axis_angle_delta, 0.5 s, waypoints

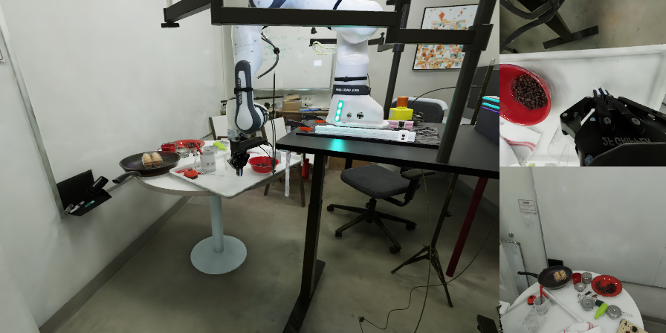R 408 144 53, -1 -3 -100, 21 98 -4, 4. Camera -173 1008 473, 49 -80 -35, -86 -52 -1

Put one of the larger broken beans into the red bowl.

position: -2.0 -15.6 4.4; rotation: 0.99 -0.15 -0.04 1.8; gripper: 0.0
